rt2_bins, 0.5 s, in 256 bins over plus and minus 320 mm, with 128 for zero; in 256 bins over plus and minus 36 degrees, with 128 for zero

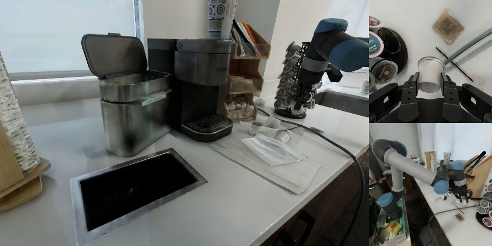R 578 -319 106, 19 -25 -95, -53 79 -31, 32. Camera 271 471 320, 74 -53 -41, -57 -82 4

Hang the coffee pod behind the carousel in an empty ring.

0 128 128 128 129 129 128 254
